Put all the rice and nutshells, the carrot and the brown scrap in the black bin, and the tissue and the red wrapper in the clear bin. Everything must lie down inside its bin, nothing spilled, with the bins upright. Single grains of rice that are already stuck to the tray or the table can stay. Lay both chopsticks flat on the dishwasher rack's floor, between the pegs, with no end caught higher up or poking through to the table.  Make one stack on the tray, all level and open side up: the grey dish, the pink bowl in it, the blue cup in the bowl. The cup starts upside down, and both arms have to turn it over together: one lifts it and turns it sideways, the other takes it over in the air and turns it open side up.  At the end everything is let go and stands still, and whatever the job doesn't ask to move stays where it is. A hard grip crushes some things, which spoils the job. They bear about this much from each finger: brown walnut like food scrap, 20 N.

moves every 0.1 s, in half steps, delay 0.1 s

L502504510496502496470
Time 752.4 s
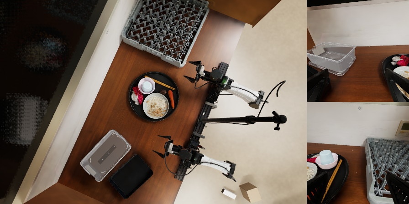C585 R552831336407511536536495593094 L503830218405507532532507594095

L505510518493506490470
L512522542481512479486
L518522559473516474500
L524514582463522469500
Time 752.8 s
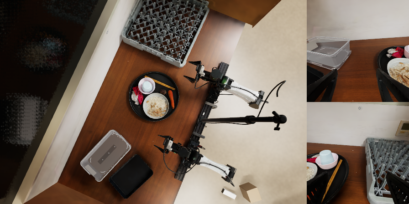C585 R552831336407511536536495593094 L505838226412524540543510590065

L524508590456524468500
L526506603451526467500
L526502611454526470500
L527498621460528469500
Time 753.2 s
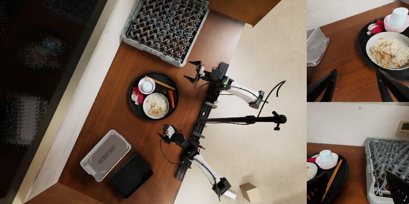C585 R552831336407511536536495593094 L513845244432558545566522572065

L527500627466528467500
L530502635468530464500
L533506644470532459500
L540510651470536457500
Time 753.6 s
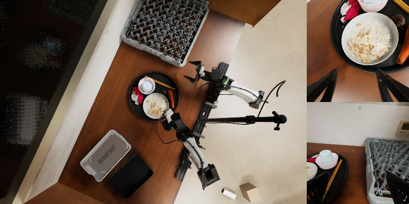C585 R552831336407511536536495593094 L518850260452581534580525555065

L545516652471536455500
L547516644475536457500
L546516634478536456500
L543510605485530463500
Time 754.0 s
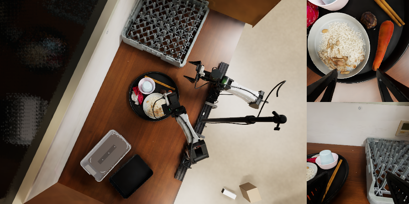C585 R552831336407511536536495593094 L524855280479596518593514535065

L537504583492526470500
L529494553500520480500
L520490539505514489500
L513490527506510494500
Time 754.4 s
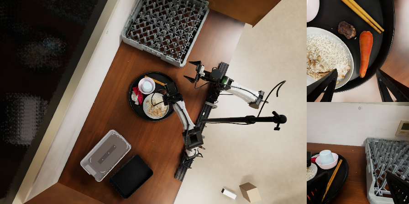C585 R552831336407511536536495593094 L528857291494599512597503524065

L509492523504506496500
L506494520504504496500
L506496520504504496500
L506496517503504497500
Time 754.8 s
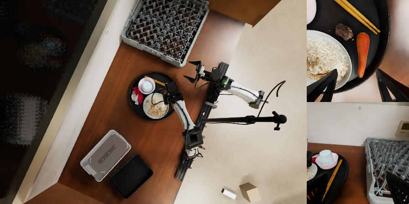C585 R552831336407511536536495593094 L529857291496599512597502523065

L505496518
L504496513
L503498508
L501498504
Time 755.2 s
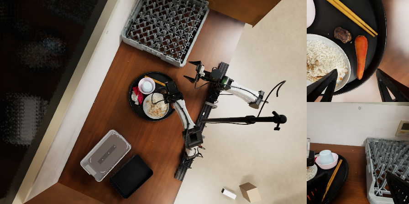C585 R552831336407511536536495593094 L530856293497599513598500521065

hold
hold
hold
hold
L503512497500500500482
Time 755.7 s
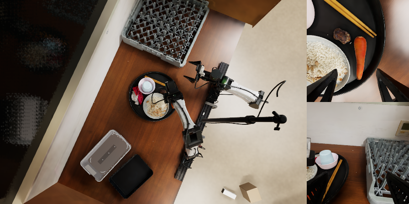C585 R552831336407511536536495593094 L530856294497599513598500521065

L506522497499500499482
L511544497496502499492
L515568493493502499500
L517586488491502497500
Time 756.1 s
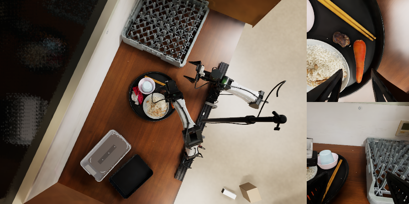C585 R552831336407511536536495593094 L530858296497599515598500520048

L514590486491500497500
L508578486493500499500
L504566487493498499500
L503548489496498499500
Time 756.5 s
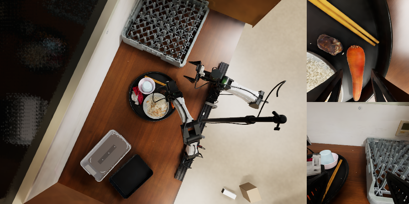C585 R552831336407511536536495593094 L531869297497599515598500519048

L501536490497498500500
L503524486
L504520482
L504520482
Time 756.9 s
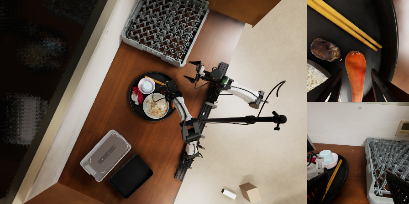C585 R552831336407511536536495593094 L531872298497599516598500519048

L504518482
L504518482
L504518482
L504514484
L500508492
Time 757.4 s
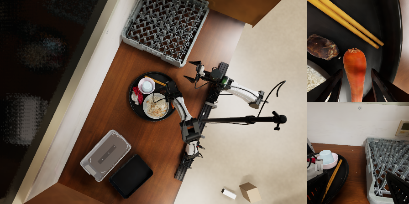C585 R552831336407511536536495593094 L532874296498599514598500519048

L499502496
hold
hold
hold
L497500500500500500471
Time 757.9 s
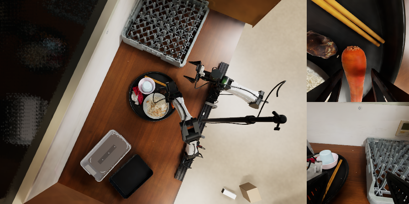C585 R552831336407511536536495593094 L532875296498599513598500519048

L497498500501500501471
L497500500501500501486
L499498499500500500490
L499498499500500500490
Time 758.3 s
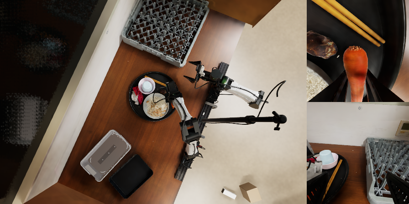C585 R552831336407511536536495593094 L532875296498599513598500519029

L500498500500500500490
L495474511509500503490
L490450524516500504490
L489422528520500505490
L489396534524500507490
L488364530526500508490
L486344526523498508490
L476346488521496507490
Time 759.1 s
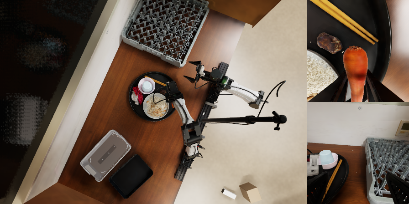C585 R552831336407511536536495593094 L532866296497599516598500519029

L467360448518494507490
L453400402514490505490
L449442369507490504490
L448480355503492500490
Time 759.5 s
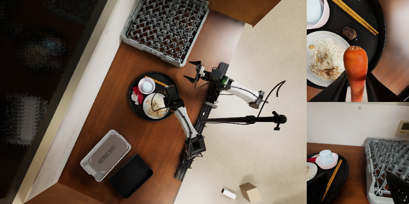C585 R552831336407511536536495593094 L526849285492597522597502525029

L450492356503494500490
L448490361507496501490
L447486368510498504490
L443484372511500503490
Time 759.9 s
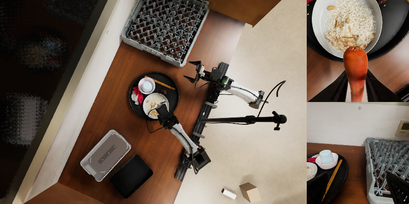C585 R552831336407511536536495593094 L517850258491598519593502536029

L442488374510502504490
L439490376510504501490
L440492375508506500490
L436492379510506501490
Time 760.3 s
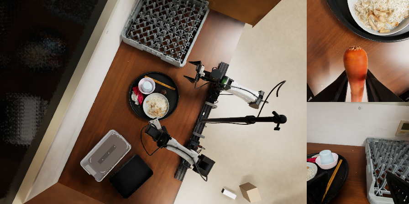C585 R552831336407511536536495593094 L503851231489598519588501547029

L432494381510508501490
L423496387511508500490
L408488388513508504490
L394480391514506511490
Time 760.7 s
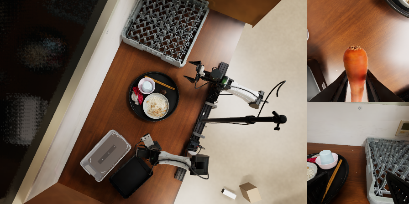C585 R552831336407511536536495593094 L492854208492598520585496553029

L390480390513506513490
L387482390513504513490
L384482390512502514490
L380482389512500514490
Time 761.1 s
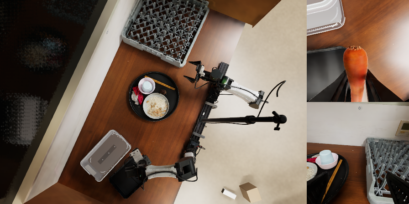C585 R552831336407511536536495593094 L476855187490597523582495557029

L380482389509498514490
L378488387509496514490
L381490387509496514490
L390506393509496514490
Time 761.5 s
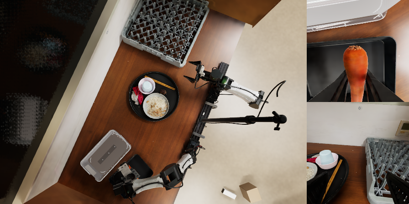C585 R552831336407511536536495593094 L460856169488596524579495561029

L398518398509494514490
L433524432509496511490
L460526458507498510490
L477526483506502511490
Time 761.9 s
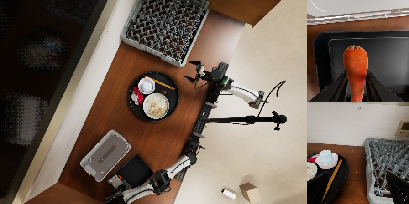C585 R552831336407511536536495593094 L447863153485596525576494565029

L477528492504504513490
L482528496504504513490
L494530500507502507490
L497520503507502504490
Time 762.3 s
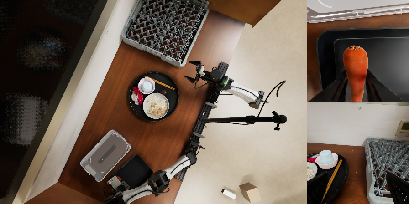C585 R552831336407511536536495593094 L443868150481595524576499565029

L500506503507502504490
L497500503507502504490
L499500504509502503490
L497496503507502504490
